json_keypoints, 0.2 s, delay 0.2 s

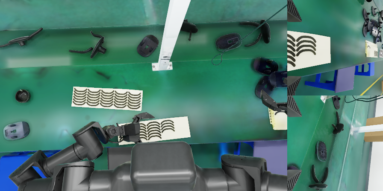R 338 -503 214, 77 35 -53, 41 -91 0, 107. L 170 -30 59, 7 -82 -57, -100 -6 -3, 108. Camera 158 34 1113, 17 -1 -99, -4 -100 0
{"right": {"points": [245.4, -544.5, 277.8, 312.4, -444.9, 214.3, 364.2, -561.1, 214.2]}, "left": {"points": [161.8, 67.9, 127.5, 106.0, -33.8, 56.7, 233.3, -26.2, 60.4]}}

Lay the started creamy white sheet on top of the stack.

{"right": {"points": [245.4, -544.3, 277.9, 312.3, -444.5, 214.3, 364.4, -561.2, 214.3]}, "left": {"points": [158.8, 61.9, 96.6, 102.8, -40.9, 27.4, 230.2, -31.0, 27.5]}}
